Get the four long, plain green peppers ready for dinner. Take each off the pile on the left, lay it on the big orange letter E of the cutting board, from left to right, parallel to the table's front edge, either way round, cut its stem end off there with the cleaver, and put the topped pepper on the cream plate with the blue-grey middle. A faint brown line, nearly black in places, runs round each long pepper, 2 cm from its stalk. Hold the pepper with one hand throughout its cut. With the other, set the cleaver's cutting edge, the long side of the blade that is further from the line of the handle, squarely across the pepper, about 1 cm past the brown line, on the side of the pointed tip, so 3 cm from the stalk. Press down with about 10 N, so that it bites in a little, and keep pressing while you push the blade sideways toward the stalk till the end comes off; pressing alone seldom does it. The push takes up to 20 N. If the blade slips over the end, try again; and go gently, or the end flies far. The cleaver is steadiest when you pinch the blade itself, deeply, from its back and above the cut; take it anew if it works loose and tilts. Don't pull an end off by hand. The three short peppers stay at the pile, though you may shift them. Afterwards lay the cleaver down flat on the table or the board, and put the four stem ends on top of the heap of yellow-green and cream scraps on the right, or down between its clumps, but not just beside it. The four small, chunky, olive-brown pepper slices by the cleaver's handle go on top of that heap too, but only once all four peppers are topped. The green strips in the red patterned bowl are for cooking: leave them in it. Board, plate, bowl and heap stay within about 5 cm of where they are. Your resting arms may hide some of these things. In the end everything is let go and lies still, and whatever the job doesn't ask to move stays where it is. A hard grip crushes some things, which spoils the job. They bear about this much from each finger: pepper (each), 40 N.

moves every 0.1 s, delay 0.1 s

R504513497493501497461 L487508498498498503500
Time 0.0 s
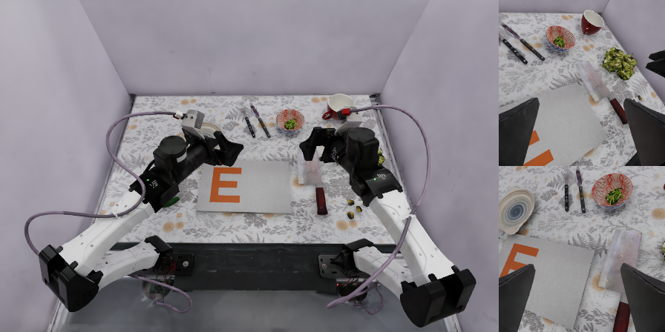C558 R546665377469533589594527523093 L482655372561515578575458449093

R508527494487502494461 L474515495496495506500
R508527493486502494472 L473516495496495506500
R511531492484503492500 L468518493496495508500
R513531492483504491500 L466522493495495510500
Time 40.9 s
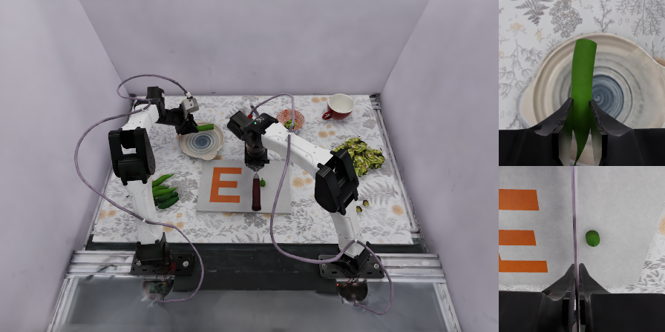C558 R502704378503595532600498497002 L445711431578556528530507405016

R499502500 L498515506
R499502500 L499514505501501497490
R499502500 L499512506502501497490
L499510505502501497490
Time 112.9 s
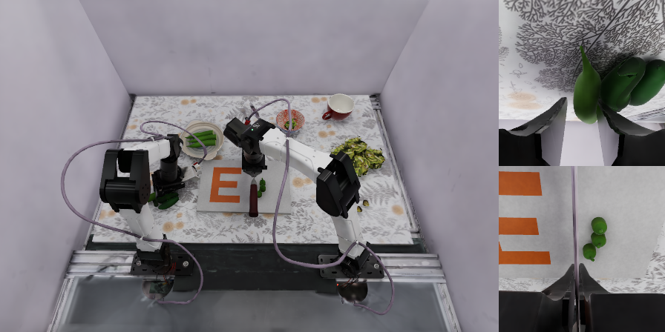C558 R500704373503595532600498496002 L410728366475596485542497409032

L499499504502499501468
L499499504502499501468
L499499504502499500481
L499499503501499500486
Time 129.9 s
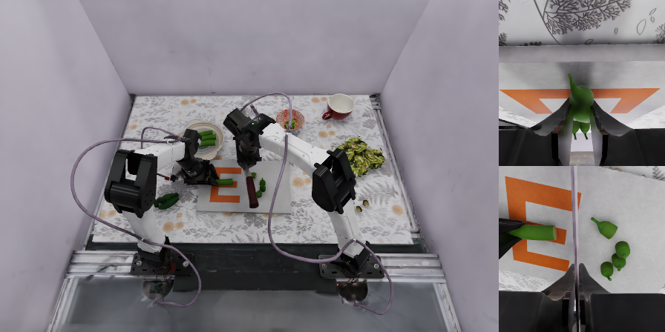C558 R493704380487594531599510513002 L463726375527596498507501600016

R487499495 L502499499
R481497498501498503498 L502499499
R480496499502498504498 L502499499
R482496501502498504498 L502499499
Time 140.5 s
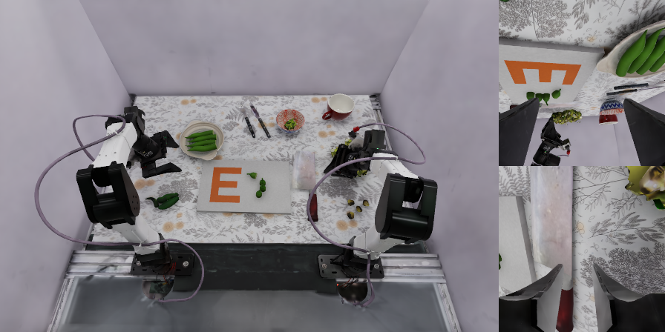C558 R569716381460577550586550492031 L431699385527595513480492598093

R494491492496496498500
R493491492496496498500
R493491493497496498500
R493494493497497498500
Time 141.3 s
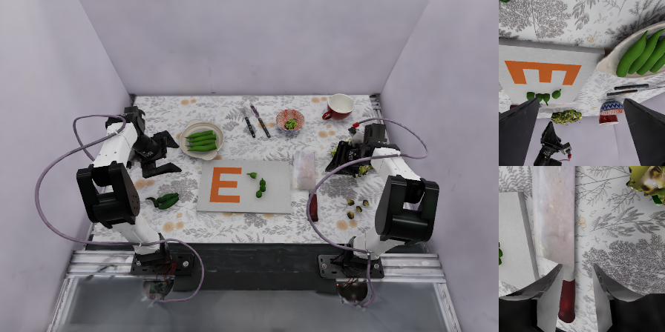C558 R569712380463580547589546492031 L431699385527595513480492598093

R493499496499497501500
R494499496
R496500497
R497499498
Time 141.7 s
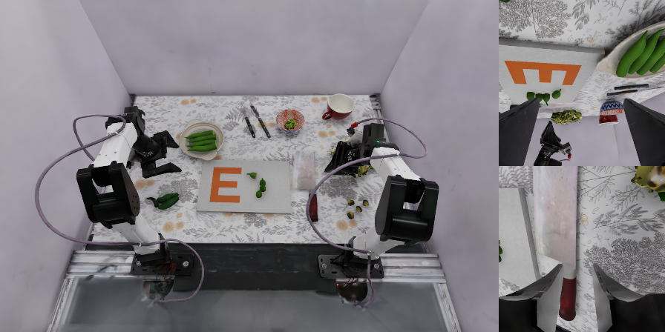C558 R568712380462581546589546493031 L431699385527595513480492598093

R498500499
R498500499
R498499500
R498500500
R498500500
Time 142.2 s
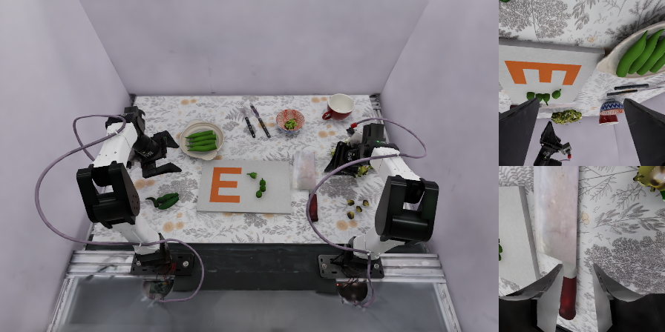C558 R568712379462580546589546494031 L431699385527595513480492598093

hold
hold
hold
hold
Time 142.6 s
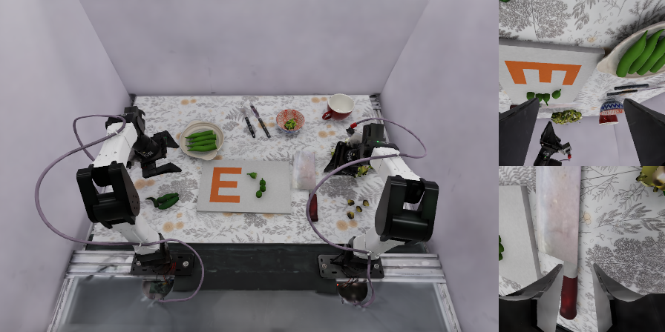C558 R568712379461580545588546494031 L431699385527595513480492598093

hold
R507502488495500494514
R514503475490501489514
R520503464486501483510
R526503459484501479500
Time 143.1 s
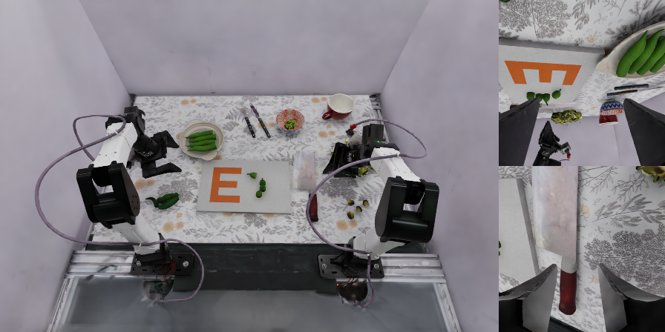C558 R568712376463583542590544493044 L431699385527595513480492598093

R528504456483501477500
R531506455481501477500
R532507453480501476500
R532507453480501476500
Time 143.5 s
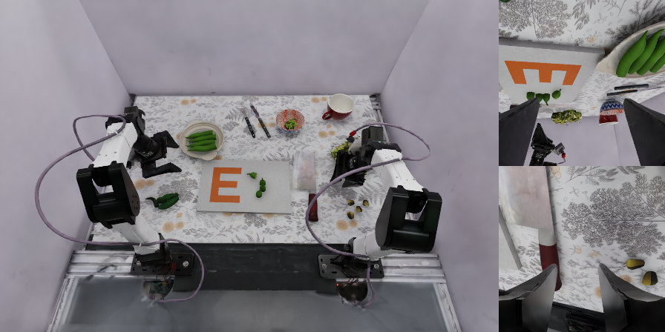C558 R573712365478593530596527488044 L431699385527595513480492598093

R531509455481501477500
R529510458483501479500
R524511466486501483500
R520515468488501488500
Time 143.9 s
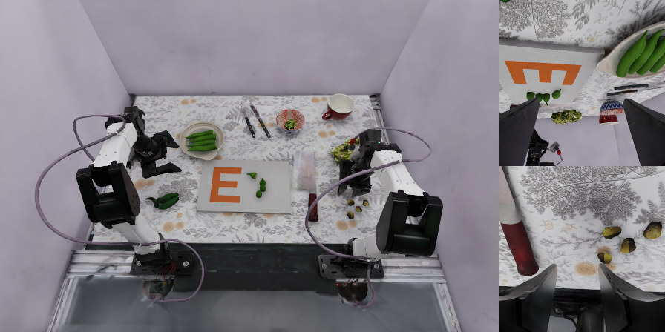C558 R579713355493598517599510486044 L431699385527595513480492598093

R517516471491501491500
R516516473493501493500
R514512479495501494500
R514511485496501495500
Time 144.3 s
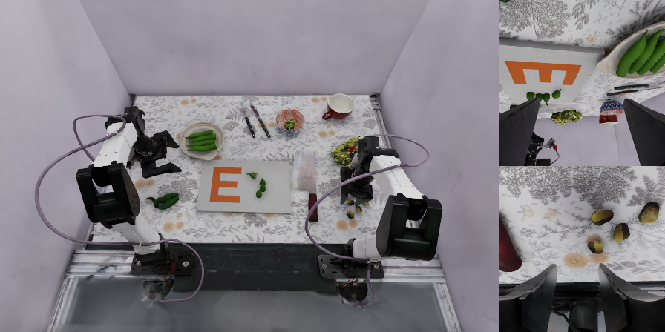C558 R580716349497599511599504486044 L431699385527595513480492598093

R514512488496502495500
R514514487496502495500
R514515487496502495500
R514514487497502496500
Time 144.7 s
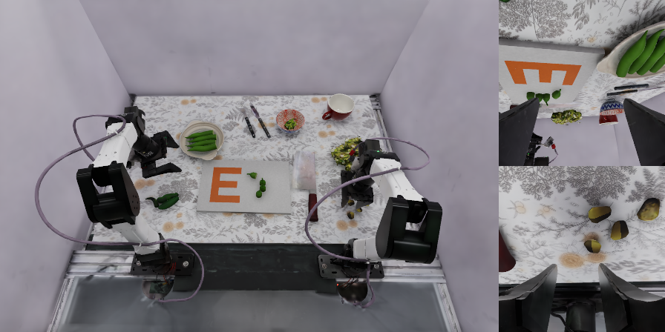C558 R581718347498599511599504487044 L431699385527595513480492598093

R514512488497502496500
R512509490497502496500
R510507491497501496500
R509507492497502496500
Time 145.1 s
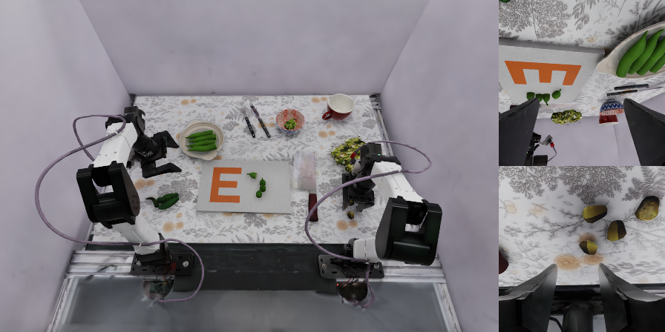C558 R582720346498599511599503487044 L431699385527595513480492598093

R509507491496502496500
R509507491496502496500
R509506490496502496500
R508506491496502496500
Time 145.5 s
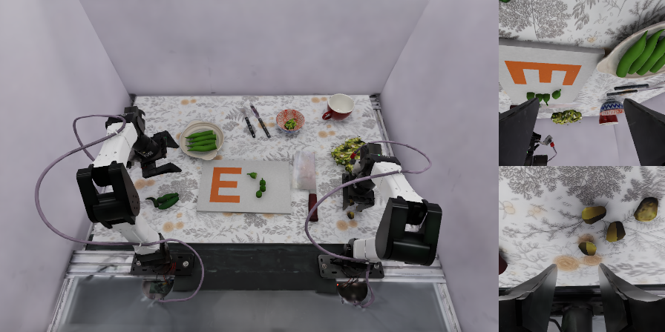C558 R583720346499599511599503487044 L431699385527595513480492598093

R506504494497501497500
R504502497
R502501498
hold
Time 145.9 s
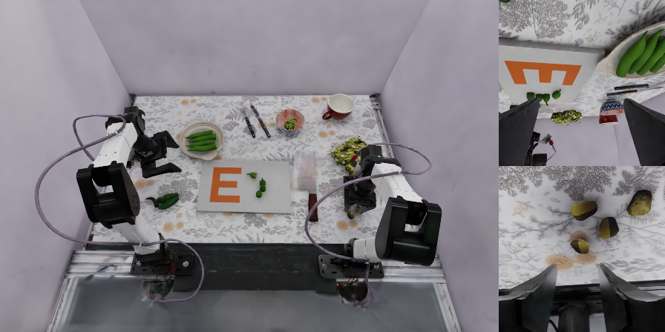C558 R585721344502600509599499486044 L431699385527595513480492598093

hold
hold
hold
hold
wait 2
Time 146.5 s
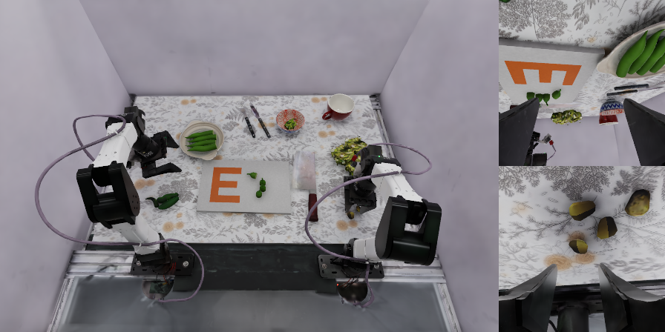C558 R585721344502600508599499486044 L431699385527595513480492598093

hold
R500508500
R500516500
R501523502
R503524506
R503517510504501500500
R503510511505501500500
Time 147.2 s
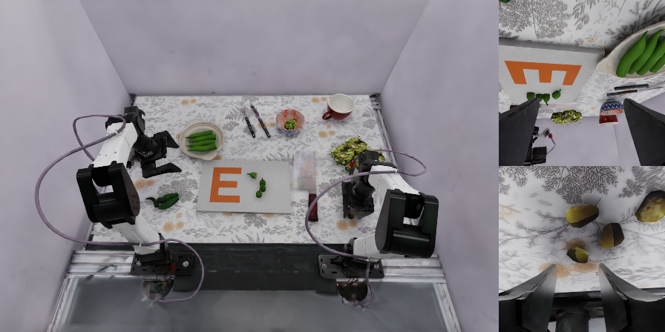C558 R585728341501600503599499486044 L431699385527595513480492598093

R501504511505500500500
R501501509505500500500
R500501506503500500500
R500501505
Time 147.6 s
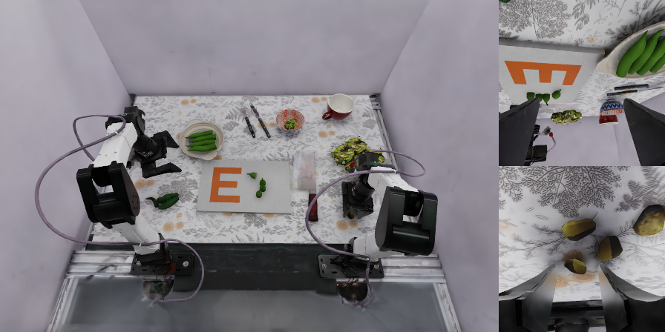C558 R585730343502600506599499485044 L431699385527595513480492598093

R500500505
R500500505
R500500505502500500494
R500500505502500500494
R500500504502500500488
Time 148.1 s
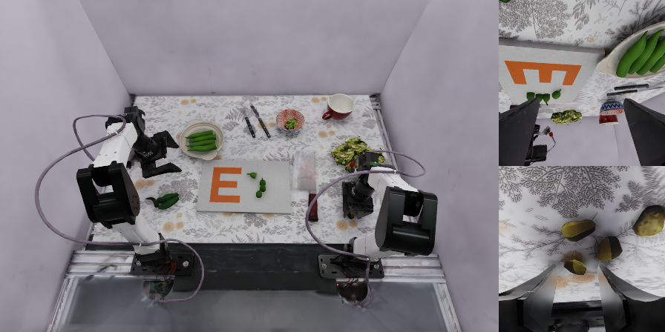C558 R586730343502600506599499485041 L431699385527595513480492598093

R500500504502500500488
R500500503502500500488
R500500502501500500488
R499500501501500500488
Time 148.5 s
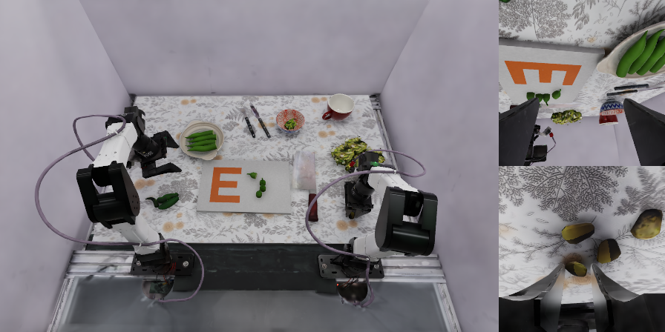C558 R586730344503600507599499485026 L431699385527595513480492598093

R499500500500500500488
R499500500500500500488
R499500500500500500494
R499500500500500500494
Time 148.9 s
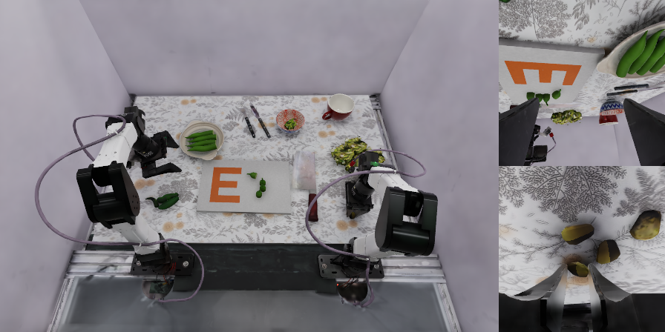C558 R586730344503600508599498485022 L431699385527595513480492598093

R499491500500500500494
R499482500500500500504
R500473500
R500465500
R500470500
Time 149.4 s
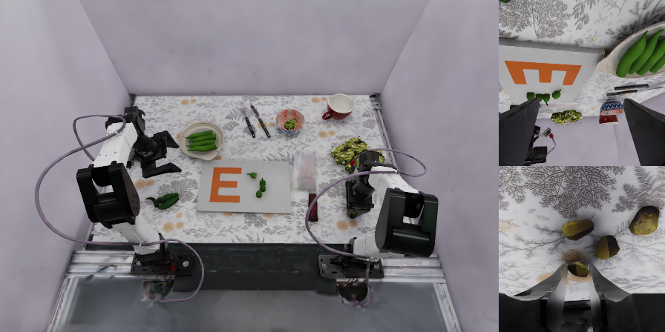C558 R586727344503600508599498485022 L431699385527595513480492598093

R499479497
R498488493497500501500
R498490494
R499490497
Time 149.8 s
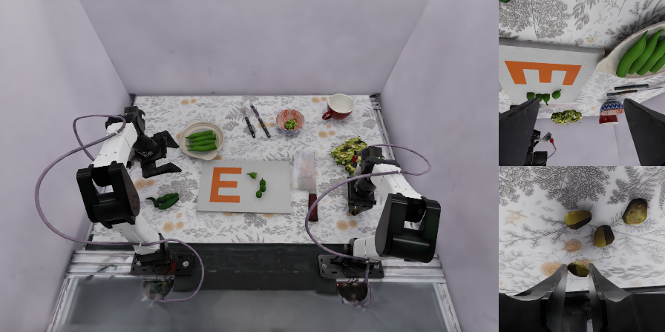C558 R586724345503600509599498485022 L431699385527595513480492598093

R499490498
R499491499
R499493500
R499496499
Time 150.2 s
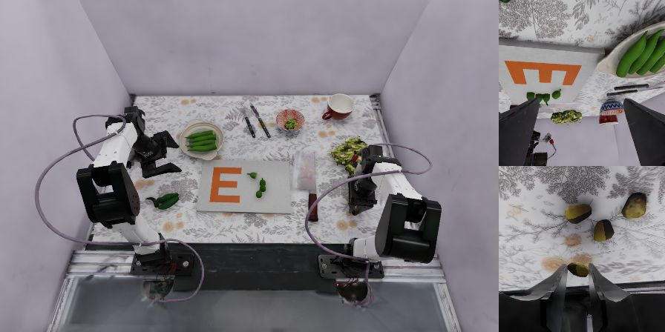C558 R586722344503600508599498486022 L431699385527595513480492598093

hold
hold
hold
hold
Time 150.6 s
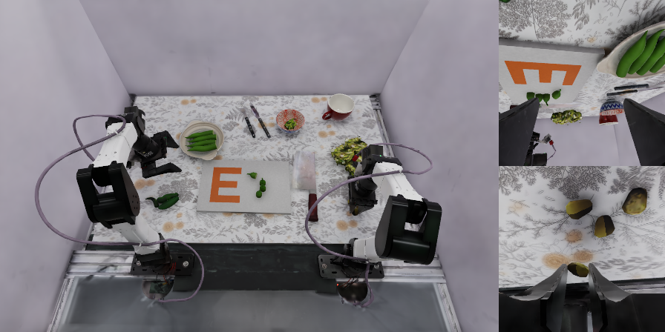C558 R586721344502600507599499486022 L431699385527595513480492598093

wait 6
R503484512502501500500
R505468522503502499500
R507464533504502499500
R508473534501503500500
R507488525496503501500
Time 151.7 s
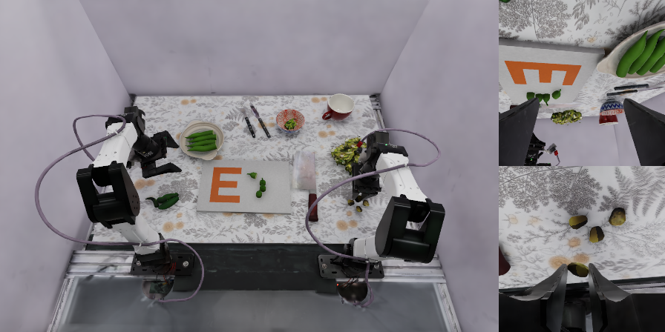C558 R588710354504598517599498485022 L431699385527595513480492598093

R508497526495503501500
R509500531497503501500
R510501535499504501500
R510502538499504500500
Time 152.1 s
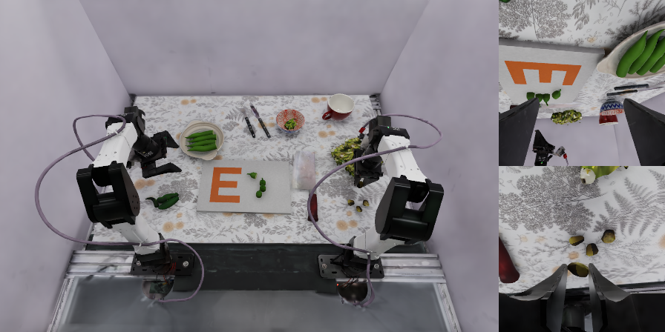C558 R590707365504599516599498484022 L431699385527595513480492598093

R511503539500504500500
R511502539500504500500
R511503539500504500500
R512503539500504500500
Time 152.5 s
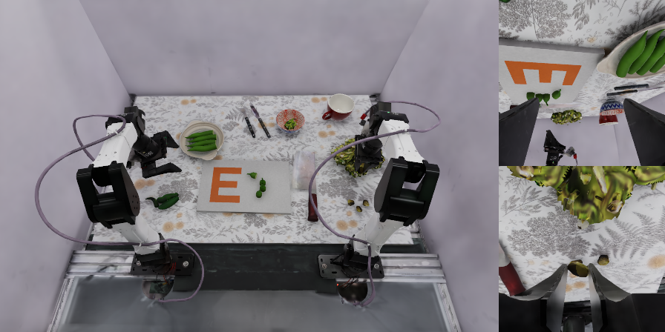C558 R594706379505598519598499483022 L431699385527595513480492598093

R512504538499504500500
R512505537499504500500
R512506537498504500500
R512506535498504500500
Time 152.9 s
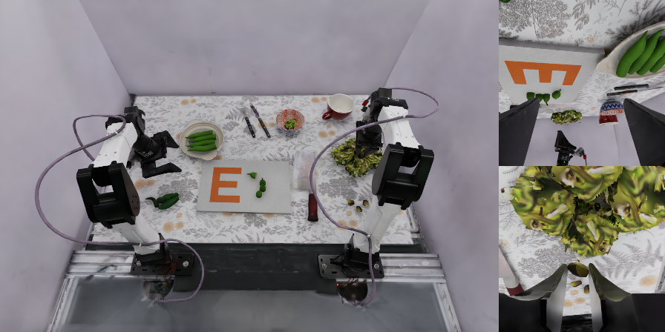C558 R597705393506597523598499481022 L431699385527595513480492598093

R512508534498504500500
R511511528498504500500
R510512522497503500500
R509512516497503500500
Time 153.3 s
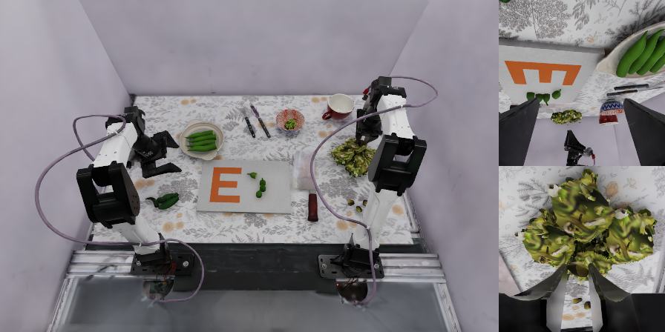C558 R600705406506596526598499480022 L431699385527595513480492598093

R508514511496503500500
R507517506496503501500
R506518504496503501500
R505517501496503500500
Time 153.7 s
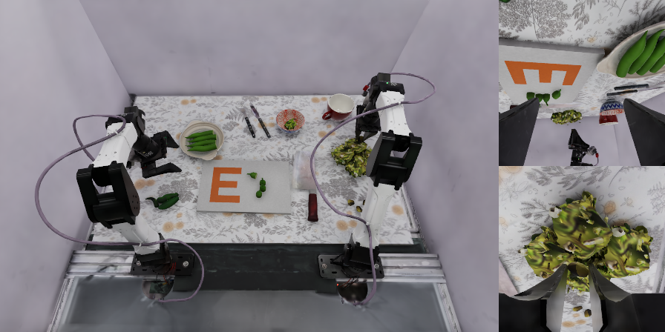C558 R601707411506597525598499479022 L431699385527595513480492598093

R505515501497502500500
R505515502497502500500
R505516503
R505518504
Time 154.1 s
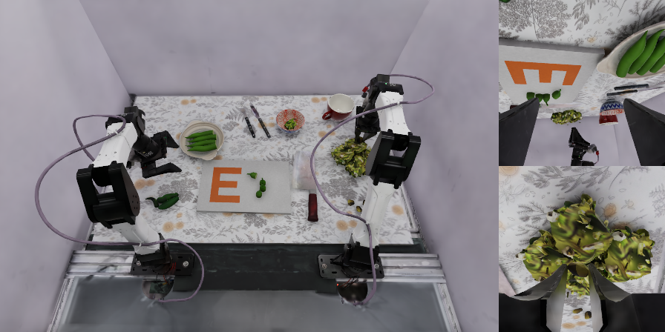C558 R602708412506597524598499479022 L431699385527595513480492598093

R505518503
R505514503
R505511503
R505509503
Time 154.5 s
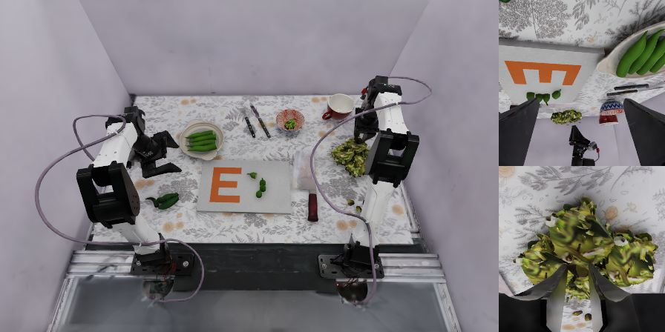C558 R602711412506597523598499479022 L431699385527595513480492598093

R505509503
R505509503
R505508503
R504506502500502499514
R503502501501501500511
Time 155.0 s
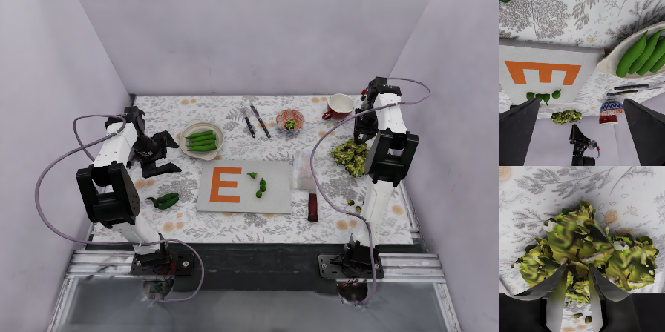C558 R602713413506597522598499478023 L431699385527595513480492598093

R501499501501500500509
hold
R500499498
R499500497
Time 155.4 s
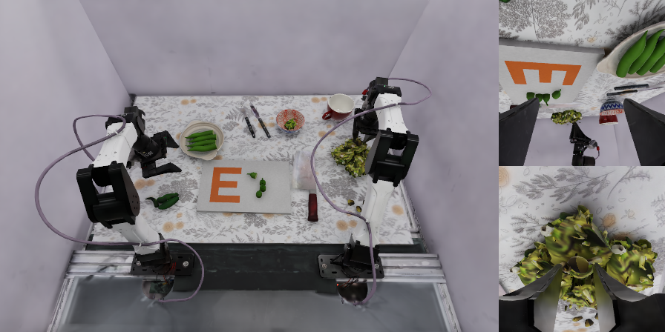C558 R603713413506597523597499477033 L431699385527595513480492598093

R499499498
R499500498
R499500498
R499500498
R500500498
R500500498
R500500498
R500500498
R500499498
R500498499
R500498499
R500498500
R500498500
R500497500
R500497500
R500487492
R500478484
R501476470499502500511
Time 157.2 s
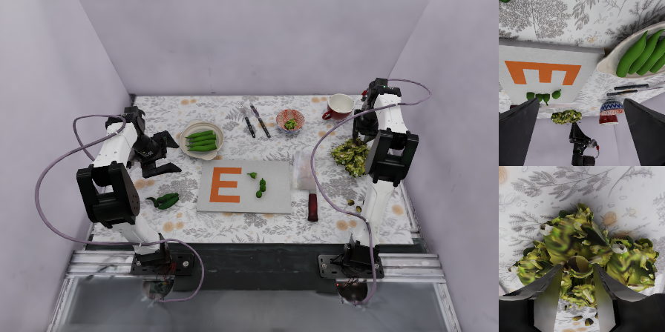C558 R603714412506597522597499477033 L431699385527595513480492598093

R501478460498504500511
R501486464498505500508
R501497463497506501500
R501505464497507501500
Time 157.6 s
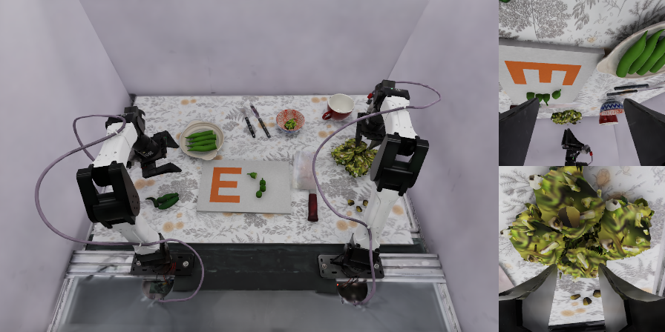C558 R602707401506598520597499475044 L431699385527595513480492598093

R501510463496508502500
R502507464498509501500
R503505466499509500500
R502505467499509500500
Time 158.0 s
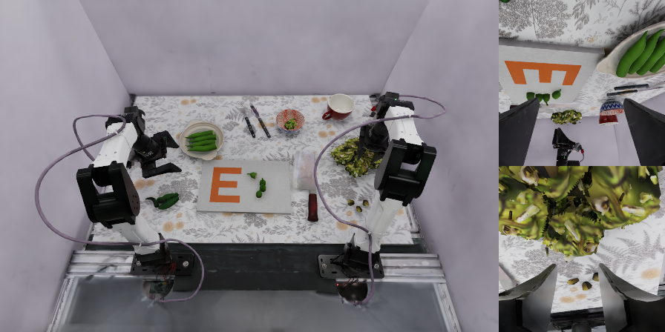C558 R602709387505599514595500470044 L431699385527595513480492598093

R502506465499509500500
R503508464498509500500
R503509465498509500500
R503511465497509500500
